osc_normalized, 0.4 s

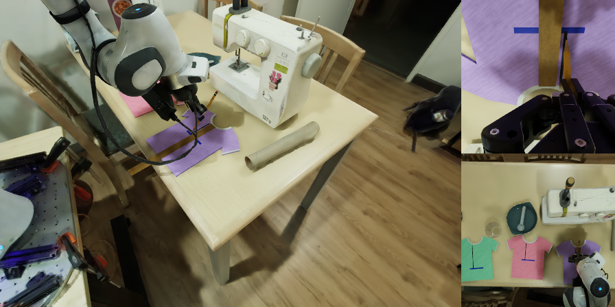R 545 94 60, 30 5 -95, -18 98 0, 6. Camera 351 -428 552, 32 53 -78, 86 -50 1

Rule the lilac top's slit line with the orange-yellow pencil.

[-0.130, 0.058, 0.029, -0.055, 0.284, 0.004, 0.99]
